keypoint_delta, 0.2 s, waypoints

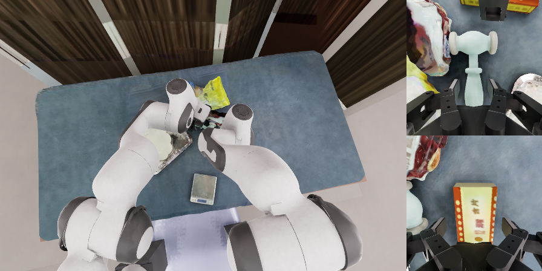R 94 989 182, -10 98 -16, 82 -1 -57, 85. L -27 982 288, 18 98 -10, -46 -1 -89, 46. Camera 1009, 0 97 23, 100 0 0

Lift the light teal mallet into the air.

R500497498500499500501499501 L497500501500501501499501501
